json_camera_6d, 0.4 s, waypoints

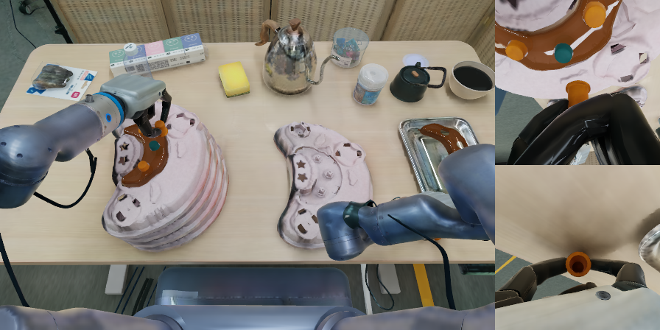R 402 147 710, 33 74 58, 71 -60 36, 17, tips 3 100 108, -10 117 139, -19 80 94, -33 81 77, -49 81 65. L -168 -73 636, 40 55 73, 25 -84 49, 17, tips 12 97 108, 35 114 136, 34 77 90, 45 78 69, 61 79 61. Camera 700, -1 -52 -86
{"right": {"position": [0.402, 0.147, 0.710], "rotation": [-0.617, -0.292, 0.731, 0.713, -0.601, 0.361], "gripper": 0.017, "thumb": [0.003, 0.100, 0.108], "index": [-0.010, 0.117, 0.139], "middle": [-0.019, 0.080, 0.094], "ring": [-0.033, 0.081, 0.077], "little": [-0.049, 0.081, 0.065]}, "left": {"position": [-0.168, -0.073, 0.636], "rotation": [-0.880, 0.012, 0.474, 0.251, -0.836, 0.488], "gripper": 0.017, "thumb": [0.012, 0.097, 0.108], "index": [0.035, 0.114, 0.136], "middle": [0.034, 0.077, 0.090], "ring": [0.045, 0.078, 0.069], "little": [0.061, 0.079, 0.061]}}

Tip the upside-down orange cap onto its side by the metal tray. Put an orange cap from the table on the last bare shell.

{"right": {"position": [0.402, 0.147, 0.710], "rotation": [-0.616, -0.290, 0.732, 0.712, -0.602, 0.361], "gripper": 0.000, "thumb": [0.003, 0.100, 0.108], "index": [-0.010, 0.117, 0.139], "middle": [-0.019, 0.080, 0.094], "ring": [-0.033, 0.081, 0.077], "little": [-0.049, 0.081, 0.065]}, "left": {"position": [-0.047, -0.098, 0.654], "rotation": [-0.851, -0.110, 0.513, 0.382, -0.801, 0.462], "gripper": 0.000, "thumb": [0.012, 0.097, 0.108], "index": [0.035, 0.113, 0.136], "middle": [0.034, 0.077, 0.090], "ring": [0.045, 0.078, 0.069], "little": [0.061, 0.079, 0.061]}}
